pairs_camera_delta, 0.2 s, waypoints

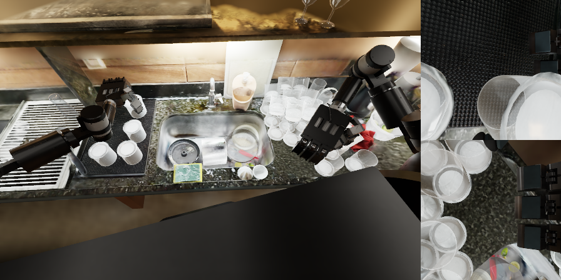R 423 42 698, 33 28 90, 91 -36 -22, 34, tips -112 -66 130, -103 -104 130, -79 -122 129, -56 -142 123. L -366 -161 881, 14 59 80, -74 -47 48, 56, tips -108 53 139, -133 142 130, -96 147 133, -66 157 127. Base. Head -14 57. Camera 767, 0 -54 -84

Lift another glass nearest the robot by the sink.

R: position x=+9 y=+4 z=+4 rotation rx=+0.2 ry=-0.6 rz=-0.4 grip=-1 thumb thumb_x=+0 thumb_y=+0 thumb_z=+0 index index_x=+0 index_y=+0 index_z=+0 middle middle_x=+0 middle_y=+0 middle_z=+0 ring ring_x=+0 ring_y=+0 ring_z=+0 | L: position x=+0 y=+4 z=+8 grip=-2 thumb thumb_x=+0 thumb_y=-1 thumb_z=+0 index index_x=+0 index_y=+0 index_z=+0 middle middle_x=+0 middle_y=-1 middle_z=+0 ring ring_x=+0 ring_y=+1 ring_z=+0 | base forward=+0 left=+0 turn_left=+0.0 | head pan=+0.0 tilt=-0.1
